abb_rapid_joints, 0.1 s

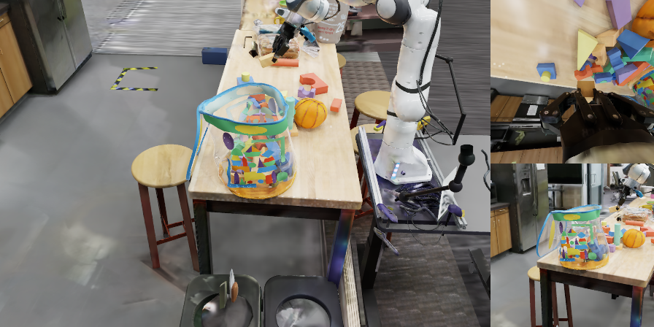R joints -9 1 -37 -118 36 126 -80, 481 -369 200, 45 17 -88, -25 97 6, 28. Camera 507 1385 988, 4 -79 -61, -100 -5 0
MoveAbsJ [-9.0,1.2,-37.4,-117.9,35.7,126.0,-80.0], vmax, fine, tool0;
g_MoveTo 27.7;

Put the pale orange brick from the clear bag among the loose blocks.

MoveAbsJ [-11.4,5.2,-38.7,-117.0,43.6,126.9,-88.8], vmax, fine, tool0;
g_MoveTo 0.4;
